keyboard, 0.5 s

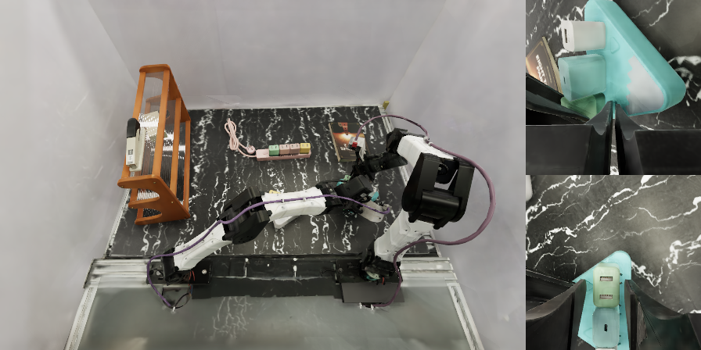R 301 766 433, -70 70 16, 42 22 88, 40. L 299 785 378, 65 67 35, -28 64 -71, 0. Camera 845, -2 86 51, 100 3 0

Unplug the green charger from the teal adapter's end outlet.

R> f1
